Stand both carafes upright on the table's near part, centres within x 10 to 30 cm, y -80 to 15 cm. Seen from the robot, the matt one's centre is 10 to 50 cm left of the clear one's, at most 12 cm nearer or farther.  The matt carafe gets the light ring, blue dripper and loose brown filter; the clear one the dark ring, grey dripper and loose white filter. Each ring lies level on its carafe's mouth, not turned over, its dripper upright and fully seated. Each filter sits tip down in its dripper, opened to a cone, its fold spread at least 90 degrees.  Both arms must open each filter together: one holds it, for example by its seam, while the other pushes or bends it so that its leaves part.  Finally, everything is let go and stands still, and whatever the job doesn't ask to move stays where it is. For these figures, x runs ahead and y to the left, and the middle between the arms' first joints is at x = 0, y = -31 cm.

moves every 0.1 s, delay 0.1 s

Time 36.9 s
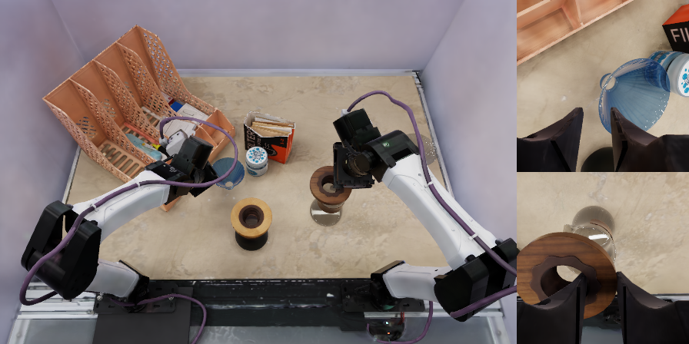C561 R553700348502591540600498498031 L465725363508580560580459544031

R504529504500495501490 L506508510501503499500
R500528501500496502490 L505505507501503499500
R500522501501497502490 L504504505
R500517500 L504504504
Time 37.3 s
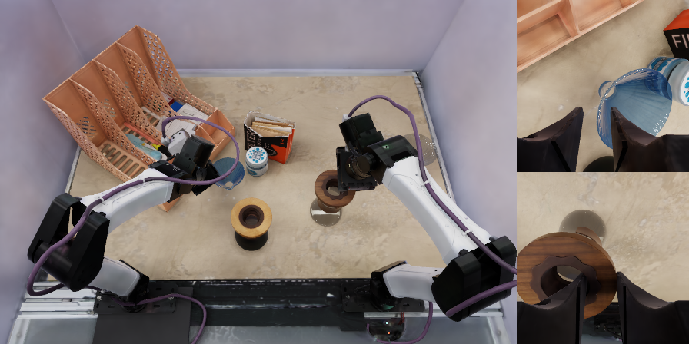C561 R556707349502592539600497502031 L465726365508579560580459544031

R500511500 L504504504500502499469
R500508500 L504504504500502499469
R500505500 L503504503499502499482
R500505500 L502504501
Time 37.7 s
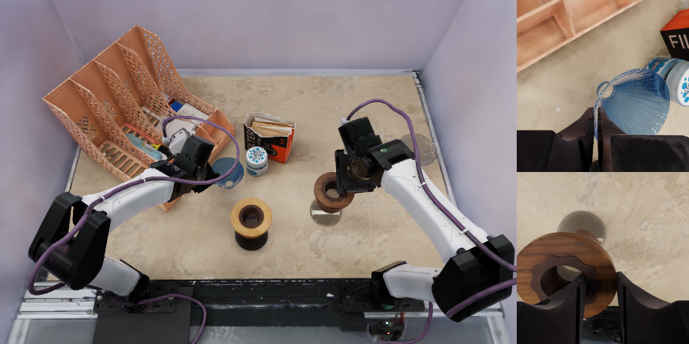C561 R556709349502592539600497503031 L466727366509579561580457543005

R501505499 L500503499
R501506499 L500503498
R501505499 L499503497
R500502500 L499503497
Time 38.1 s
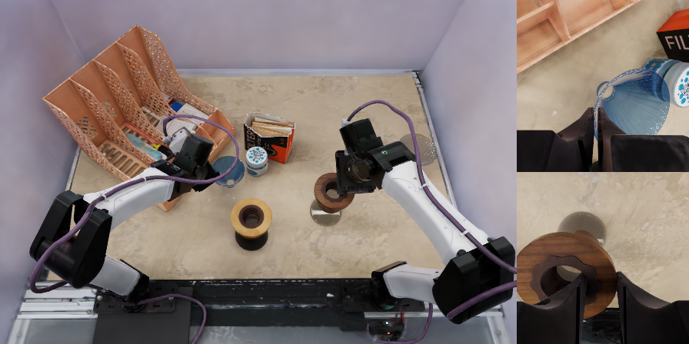C561 R556710349501592540600498503031 L467727367511578561580456542005

R499501501500500501515 L499503497
R499501500499500500515 L499503497
R500501500499500500514 L499503497
L498503497
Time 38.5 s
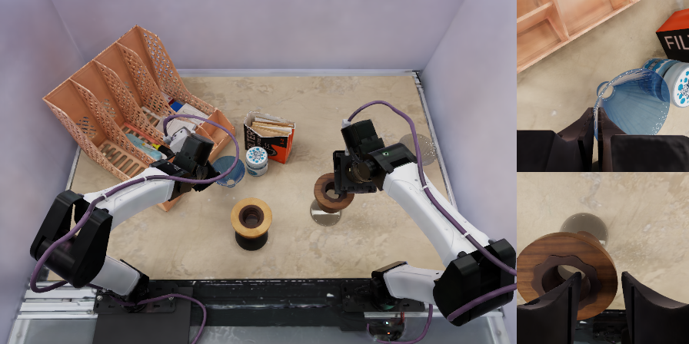C561 R556710350499591540600499504044 L467727367511578561580456542005

L498503497
L498503496
L498503496
L498503496
L498503496
L498503497
L498503497
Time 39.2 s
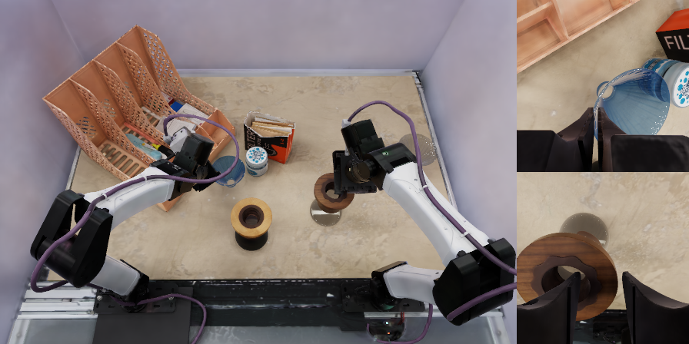C561 R556711350499592540600499504044 L467727367511578561580456542005

L498503496
L498503496
L498503497
L498502497
R501494499 L498496497
R500489499 L499488498
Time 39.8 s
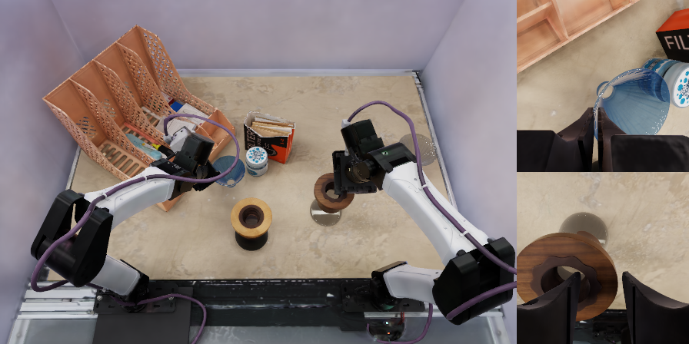C561 R556711349499592539600499504044 L467727367511579561580457542005

R500472500 L501469495500505501496
R499456502 L503450493501509500496
R511453512502504495500 L509425489503518498496
R524459518501507489500 L517401491507525494496
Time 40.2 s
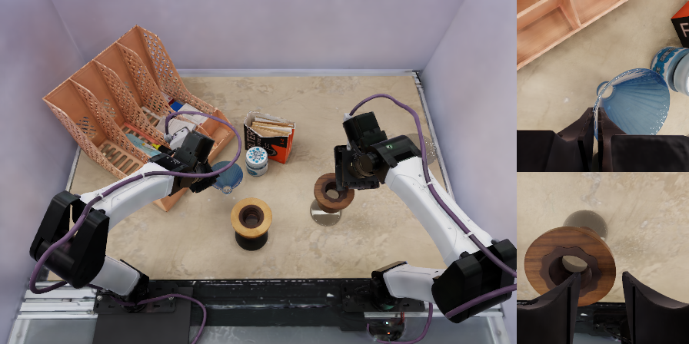C561 R556703350499592540600500503044 L465724362509585552585466541005

R543484532501512483500 L524385494511530490496
R555503544501514479500 L526383491511533490496
R564515553502515477500 L526400479509536491496
R566515561505514476500 L527416469507538492496
